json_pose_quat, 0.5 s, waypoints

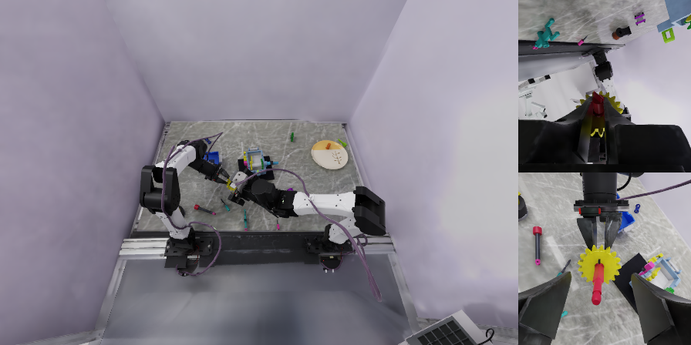R 202 90 207, 60 75 -27, 79 -51 35, 79. L 241 125 157, -19 -74 -64, 80 -50 34, 13. Camera -196 22 937, 53 -3 -85, -2 -100 2
{"right": {"position": [0.202, 0.090, 0.207], "rotation": [0.155, -0.643, -0.472, -0.583], "gripper": 0.079}, "left": {"position": [0.241, 0.125, 0.157], "rotation": [0.331, 0.824, 0.378, -0.264], "gripper": 0.013}}

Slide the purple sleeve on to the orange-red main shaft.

{"right": {"position": [0.182, 0.016, 0.217], "rotation": [0.116, -0.672, -0.522, -0.512]}, "left": {"position": [0.232, 0.131, 0.157], "rotation": [0.396, 0.767, 0.457, -0.214], "gripper": 0.000}}
